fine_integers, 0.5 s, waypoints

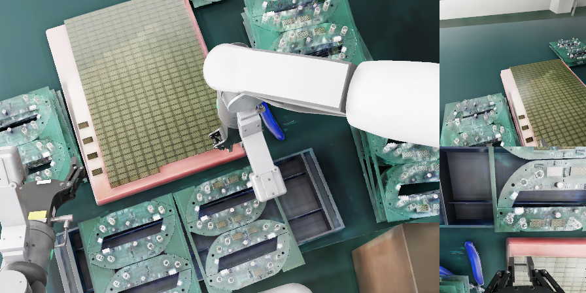R 458 -94 72, -1 -1 -100, -5 100 -1, 17. L 468 209 171, 81 -13 -58, -16 -99 0, 70. Camera 172 19 992, 30 -9 -95, -28 -96 0
45781,-9356,7217,793,-31345,94,1656,46845,20914,17081,27137,-2192,14039,7040

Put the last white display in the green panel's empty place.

30374,-5809,9755,879,-31331,-974,1392,46844,20913,17080,27137,-2192,14038,7040
